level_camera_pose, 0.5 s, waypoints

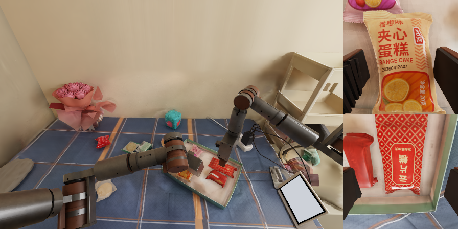R 240 563 475, 0 100 1, 57 -1 82, 71. L 74 590 441, 24 91 34, 82 0 -58, 56. Base. Camera 639, 1 58 82, 100 -1 0
R560641369500600501557499582071 L518648360524591534582500442056 B500500500

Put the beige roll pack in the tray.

R560641369500600501557499582072 L518650361523591534582500443071
